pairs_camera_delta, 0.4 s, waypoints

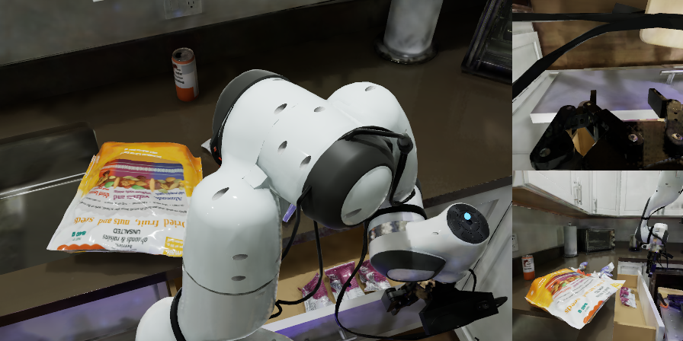R 306 268 1170, -4 55 83, -96 22 -19, 71. Camera 1047, 0 -65 -76

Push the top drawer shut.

position x=+7 y=+10 z=+45 rotation rx=+6.9 ry=-1.6 rz=+1.2 grip=-1
